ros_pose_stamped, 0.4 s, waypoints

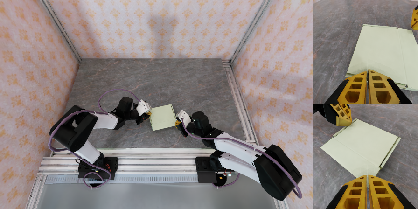R 212 -117 59, 50 61 -61, 78 -63 1, 0. L 277 44 53, 33 -78 -54, -92 -39 0, 0. Camera -111 2 851, 49 0 -87, 0 -100 0
right_pose: {position: {x: 0.2117, y: -0.1165, z: 0.0587}, orientation: {x: -0.808, y: -0.389, z: -0.400, w: 0.187}}
right_gripper: {position: 0.0000}
left_pose: {position: {x: 0.2766, y: 0.0441, z: 0.0529}, orientation: {x: 0.731, y: -0.485, z: 0.402, w: 0.264}}
left_gripper: {position: 0.0000}

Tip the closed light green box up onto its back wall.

right_pose: {position: {x: 0.2098, y: -0.1201, z: 0.0429}, orientation: {x: -0.811, y: -0.389, z: -0.397, w: 0.183}}
left_pose: {position: {x: 0.2766, y: 0.0442, z: 0.0529}, orientation: {x: 0.731, y: -0.484, z: 0.402, w: 0.263}}
